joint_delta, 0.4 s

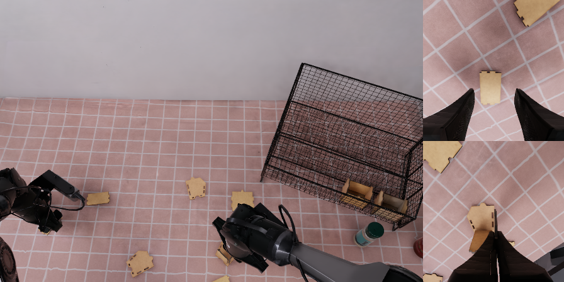R joints 50 99 -63 -2 58 97, 199 -57 75, 0 -1 -100, -70 -71 1, 2. L joints 22 103 -56 -6 49 59, 282 402 36, -1 -1 -100, -56 -83 2, 50. Camera 18 8 939, 47 0 -88, 0 -100 1

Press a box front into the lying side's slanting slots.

R500500500500500500498 L501505499507491503499
